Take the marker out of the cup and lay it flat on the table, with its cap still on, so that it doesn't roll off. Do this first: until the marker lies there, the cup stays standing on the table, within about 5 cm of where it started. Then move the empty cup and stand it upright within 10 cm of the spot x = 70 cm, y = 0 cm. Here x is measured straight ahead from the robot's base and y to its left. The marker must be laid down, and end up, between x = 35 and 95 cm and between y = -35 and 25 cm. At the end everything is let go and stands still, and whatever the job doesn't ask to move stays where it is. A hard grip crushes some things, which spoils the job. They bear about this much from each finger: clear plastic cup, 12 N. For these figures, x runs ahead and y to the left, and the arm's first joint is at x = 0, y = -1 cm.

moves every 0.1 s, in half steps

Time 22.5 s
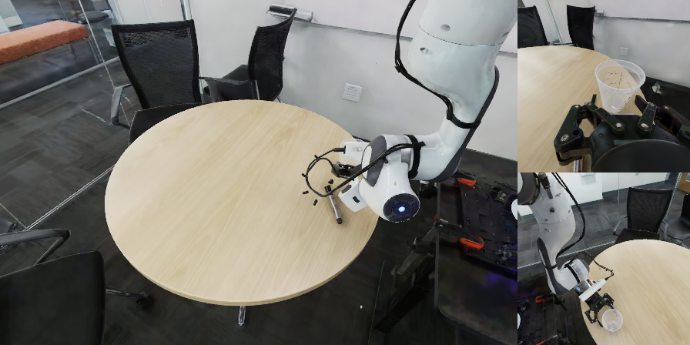C545 R578645407506547588600500493088e592497344

R495546537
R495544534
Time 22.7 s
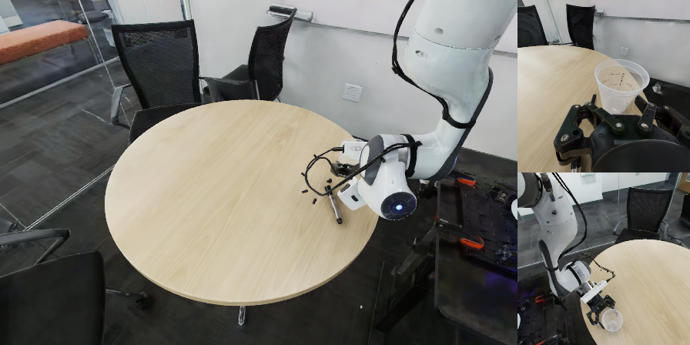C545 R578647409506547588600500493088e591498345

R495540531500502500494
R496538525500502500494
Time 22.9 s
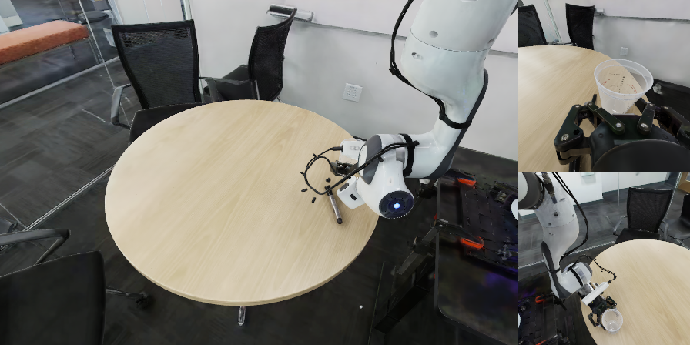C545 R579648411506547588600500493084e591499346

R495524518
R495514512
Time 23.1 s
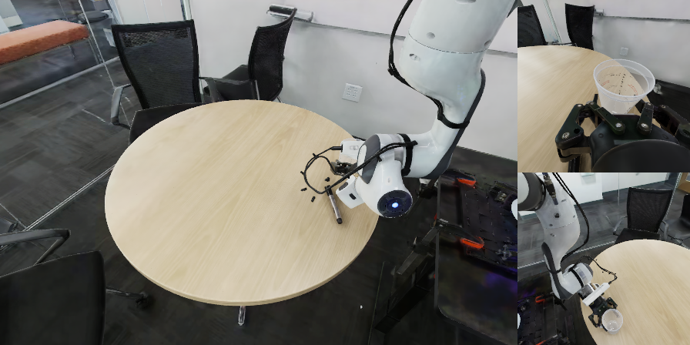C545 R579648411507547588600500493082e591500346

R494496508
R494482508
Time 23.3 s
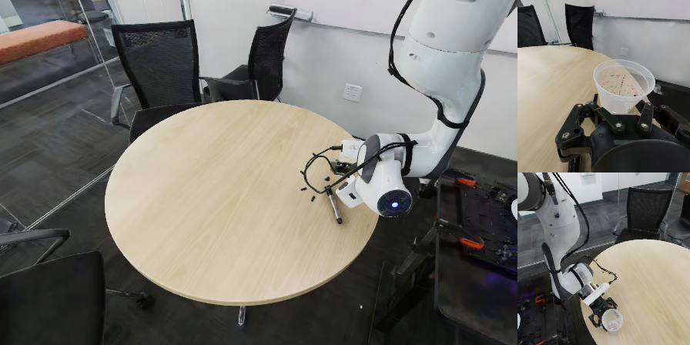C545 R578648412507547588600500492082e591500346

R494462508
R497444505
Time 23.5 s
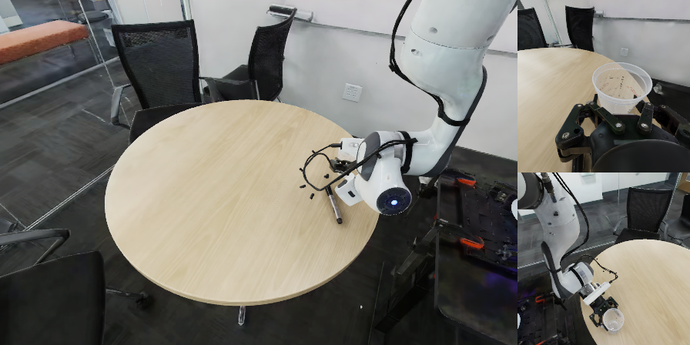C545 R578645412506546588600501492082e592498346

R501426502
R504414499
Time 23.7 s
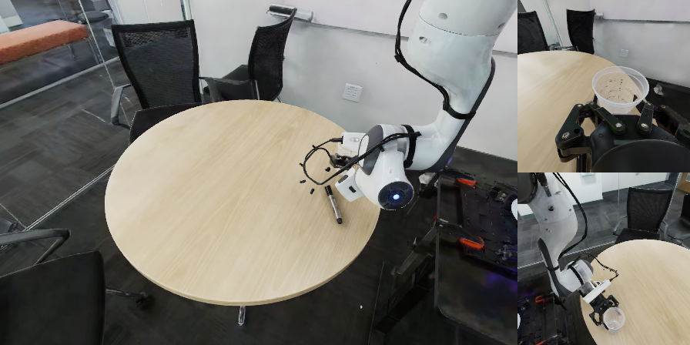C545 R577641413506546588600502492082e594494346

R506432498
R509454498
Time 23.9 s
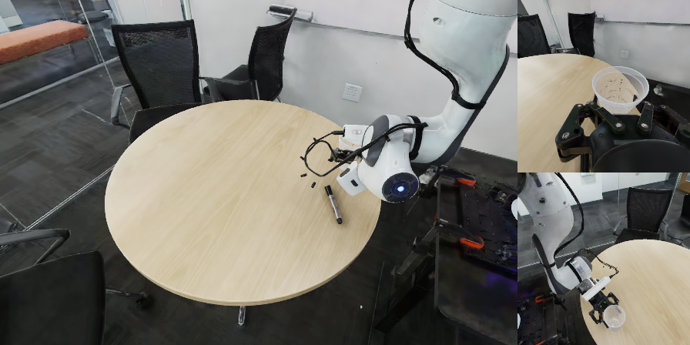C545 R577635413505547588600502493082e597489345

R509478498
R509494498
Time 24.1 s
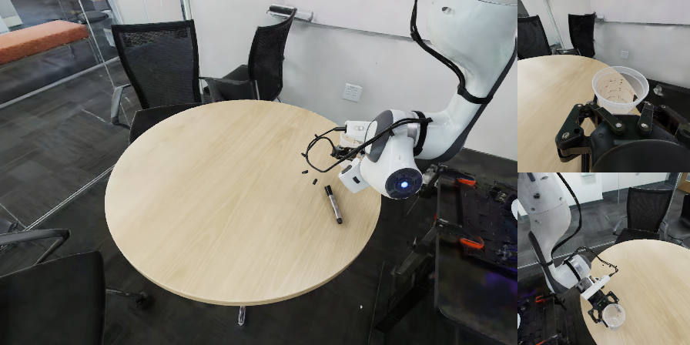C545 R577634412505547588600502493082e599487345

R507500499500502494500
R506502500
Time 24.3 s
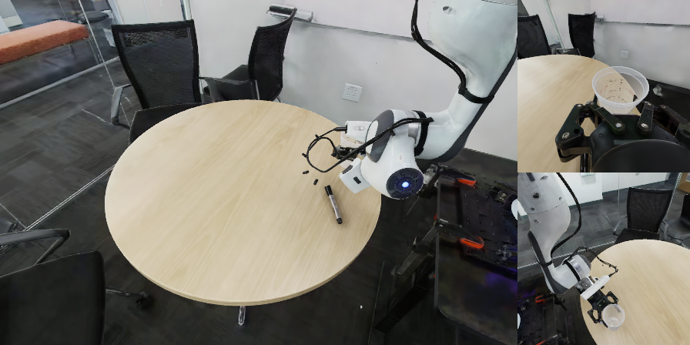C545 R578634412506547588600501493082e599487345

hold
hold
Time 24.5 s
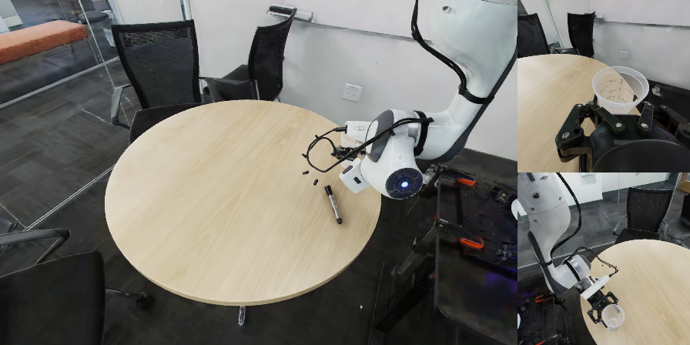C545 R578634412507547588600500492082e599487345

hold
hold
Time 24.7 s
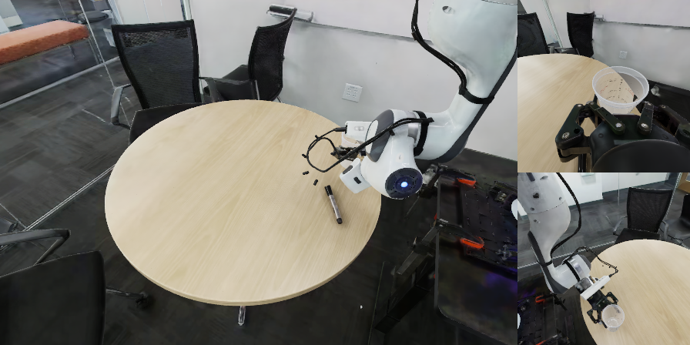C545 R578634412507547588600500492082e599487345

R496500501
R496500501
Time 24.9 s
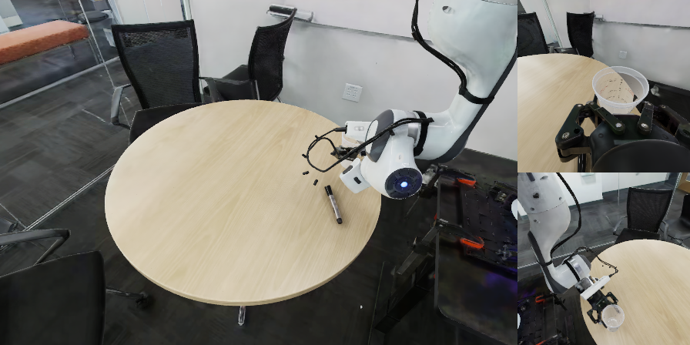C545 R578634412507547588600500492082e599487345

R494500502
R494500502
R497500503
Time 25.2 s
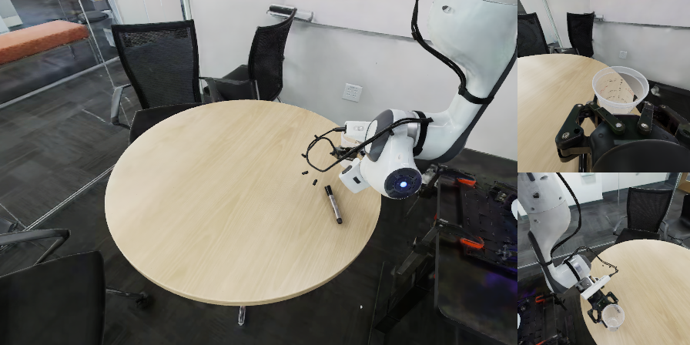C545 R578633412507547588600500492082e599487345

hold
hold
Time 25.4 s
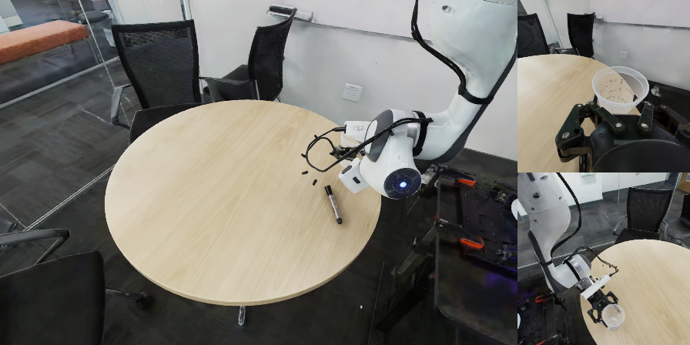C545 R578633412507547588600500492082e599487345

hold
hold
R472504501
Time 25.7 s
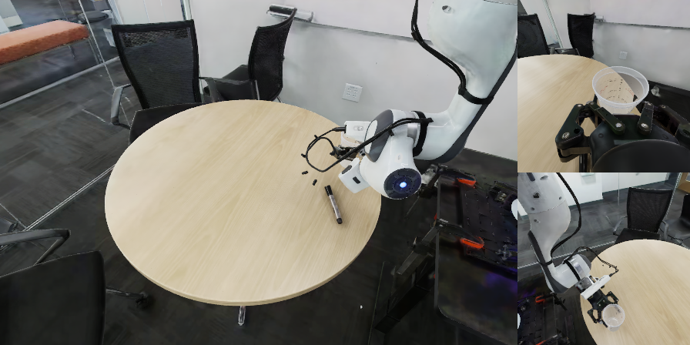C545 R577633412507547588600500492082e599487345

R442504500
R415504500
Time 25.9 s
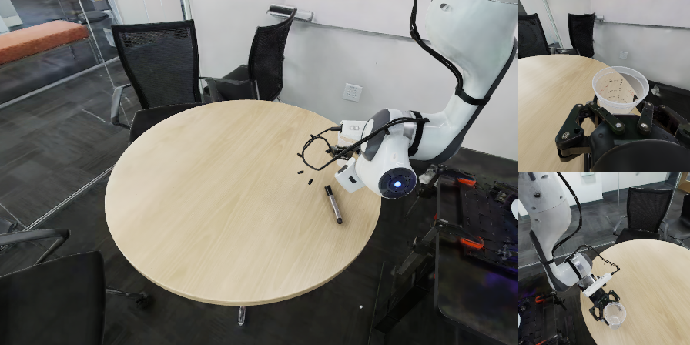C545 R574633412507547588600500492082e598487345

R402506501
R401508502
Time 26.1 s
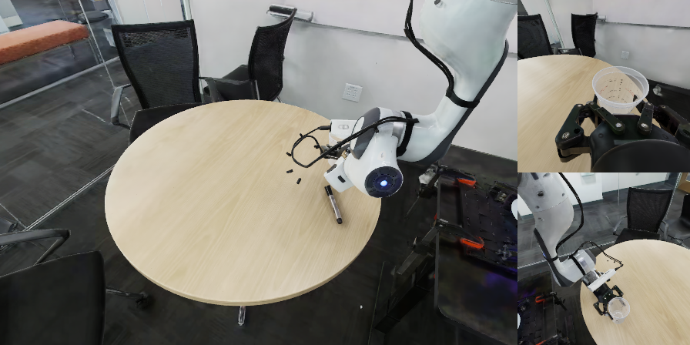C545 R566632412507547588600500492082e598488345

R401512502
R425512502
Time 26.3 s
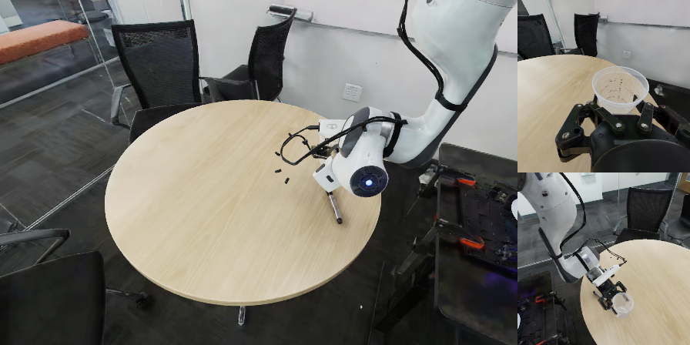C545 R559632412507547588600500492082e596490345

R422514502
R418512503
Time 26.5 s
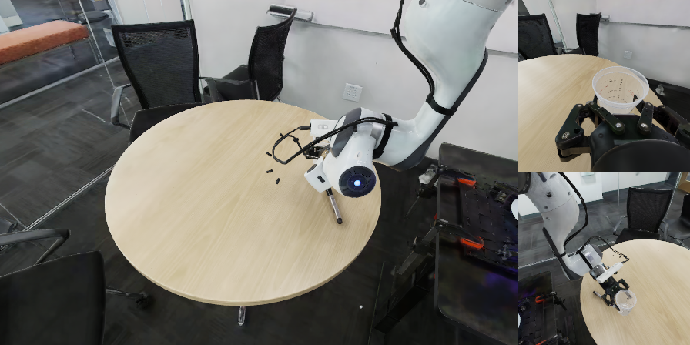C545 R554632412507547588600500492082e595492345

R406510502
R422510502
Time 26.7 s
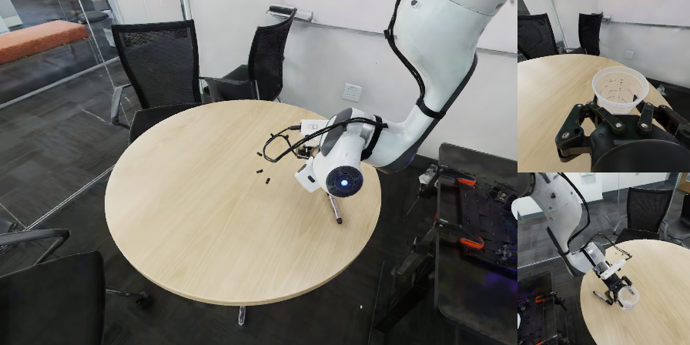C545 R548632412508547588600500491082e594494345

R419510502
R415512500
